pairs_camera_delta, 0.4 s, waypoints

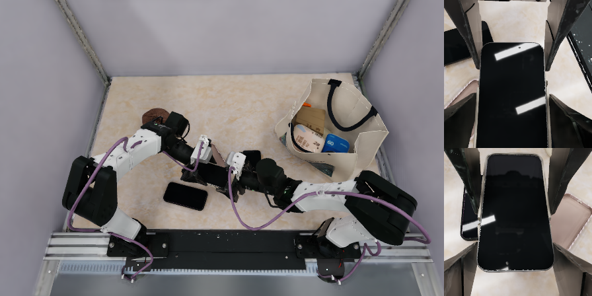R 4 99 903, -89 -16 43, 36 -84 42, 75. L -40 79 900, 84 48 24, -34 82 -45, 75. Camera 955, -4 -49 -87

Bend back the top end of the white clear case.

R: position x=-1 y=+0 z=-1 rotation rx=-1.6 ry=-1.1 rz=-0.2 grip=-11 | L: position x=+0 y=+2 z=+0 rotation rx=-0.3 ry=+0.4 rz=+0.3 grip=-16
